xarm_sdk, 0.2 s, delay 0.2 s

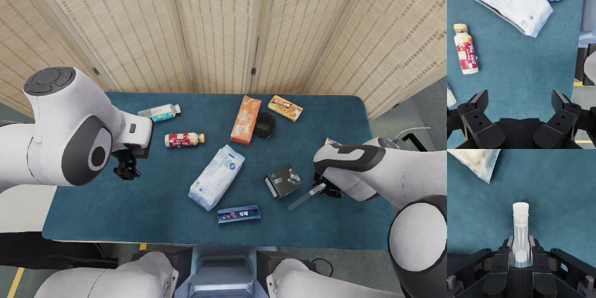R 328 -369 41, -13 19 -97, -82 -57 0, 18. L 328 244 310, 0 -1 -100, -100 0 0, 85. Camera 135 -14 865, 39 3 -92, 5 -100 -2
right.set_servo_cartesian([328.5, -368.5, 41.5, -180.0, 13.3, -55.0])
right.set_gripper_position(178)
left.set_servo_cartesian([328.5, 244.3, 309.8, 179.8, -0.4, -90.1])
left.set_gripper_position(849)

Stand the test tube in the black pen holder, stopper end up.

right.set_servo_cartesian([326.4, -366.3, 120.9, -179.7, 12.9, -56.1])
right.set_gripper_position(3)
